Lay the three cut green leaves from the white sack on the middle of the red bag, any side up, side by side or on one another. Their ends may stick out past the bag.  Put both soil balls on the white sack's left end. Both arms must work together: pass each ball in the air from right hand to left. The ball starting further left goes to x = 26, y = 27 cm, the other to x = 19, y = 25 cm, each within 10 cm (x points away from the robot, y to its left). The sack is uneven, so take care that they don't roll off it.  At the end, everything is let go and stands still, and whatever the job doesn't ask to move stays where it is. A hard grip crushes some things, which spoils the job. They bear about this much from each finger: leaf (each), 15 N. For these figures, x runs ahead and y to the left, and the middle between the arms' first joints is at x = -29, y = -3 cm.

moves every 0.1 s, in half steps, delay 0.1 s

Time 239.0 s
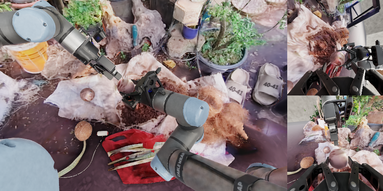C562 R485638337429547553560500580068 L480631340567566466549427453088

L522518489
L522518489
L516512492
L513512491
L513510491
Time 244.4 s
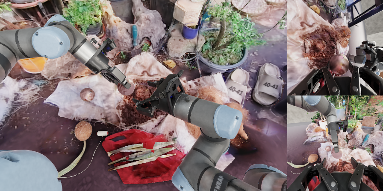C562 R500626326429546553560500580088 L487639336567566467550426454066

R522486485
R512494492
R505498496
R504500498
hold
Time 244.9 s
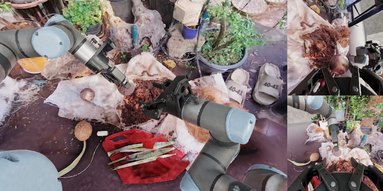C562 R504623324429547553560500580088 L487639336567566467550426454066

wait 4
L496502502
L489510501503498505490
L478522500505494511490
L462536496508490516490
L446548495511486523490
L430560494515482531490
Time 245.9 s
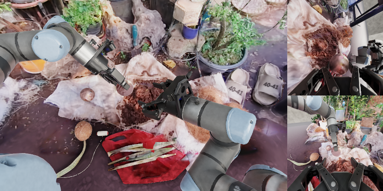C562 R504624324429547553560500580088 L485641336565569469553429454066

L417568494519478535490
L405576493522472540490
L394578492526466543490
L386578489527460547490
L378574486530454548490
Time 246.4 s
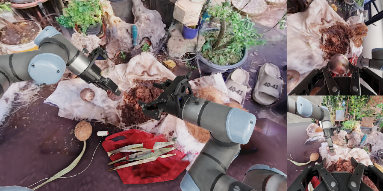C562 R504624324429547553560500580088 L473652335554583484570445455066

L374568484533450549490
L370560481534446548490
L372550476535444545490
L375540472536442542490
L381530467537442540490
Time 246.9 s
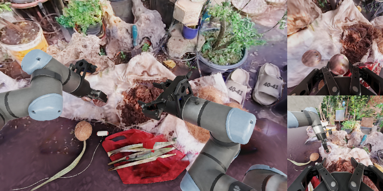C562 R504624324429547553560500580088 L454662333532594510591472469066

L388520463535444536490
L399510463536448532490
L412504461531452527490
L424500464528458522490
L439496467524466517490
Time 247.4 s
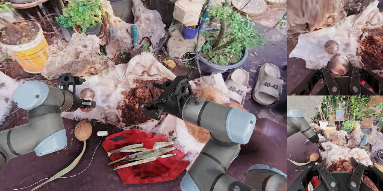C562 R504624324429547553560500580088 L438665328509594533599493492066

L456496475517474512490
L472496483511484508490
L484498490507490505490
L491498495504494503490
L495500498
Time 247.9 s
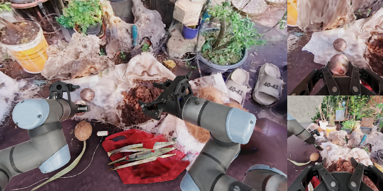C562 R504624324429547553560500580088 L432665324498591542600500505066

hold
hold
hold
hold
hold
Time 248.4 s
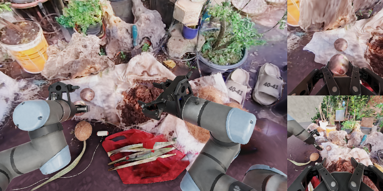C562 R504624324429547553560500580088 L432665324497591542600500506066

hold
L500510504
L500518509
L500528513
L501536515
L502540513
L501542511
L501544506
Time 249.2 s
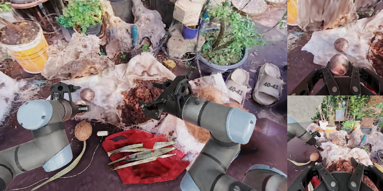C562 R504624324429547553560500580088 L431669326497591542600500506066

L502544504
L501540502
L503534501
L503528501
L502524499
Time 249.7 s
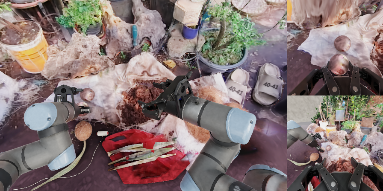C562 R504624324429547553560500580088 L431675327497591542600500506066

L502516499
L502512499
L502506499500502500518
L502504499500502500518
L502502499500502500518
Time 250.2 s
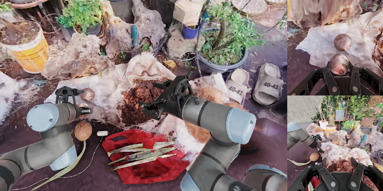C562 R504624324429547553560500580088 L431677326497591542600500506066

L502502499500500500518
L500502500500500500518
hold
hold
hold
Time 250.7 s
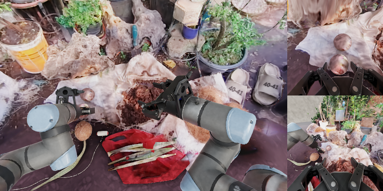C562 R504624324429547553560500580088 L431677326498591542600500506083

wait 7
L500478491
L502454481
L502414468
L501382457
L499352456500500500505
L497334457500500500505
L492322466500500500505
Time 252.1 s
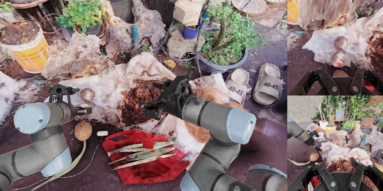C562 R504624324429547553560500580088 L431664322498591542600500506083

L494360474500500500505
L490356480
L490370485
L489372487
L492402493
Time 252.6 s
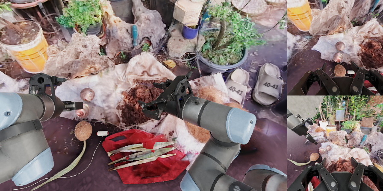C562 R504624324429547553560500580088 L430642318498591542600500506088

L496432495
L498460496
L499480498
L500490500
L500494500
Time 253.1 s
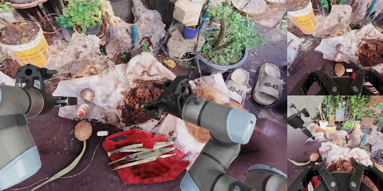C562 R504624324429547553560500580088 L430632317498591542600500506088

hold
hold
hold
hold
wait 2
L500504500
